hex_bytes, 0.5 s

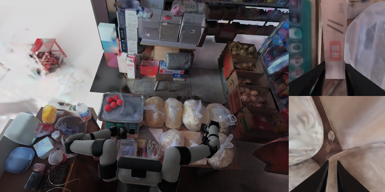R 544 1256 488, 8 97 23, -93 -1 36, 15. L -132 1288 440, 26 97 0, 1 0 -100, 33. Camera 1318, 2 83 55, 100 -2 0

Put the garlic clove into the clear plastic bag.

8B380192479D7FF85BC4C800800800800800800B0B
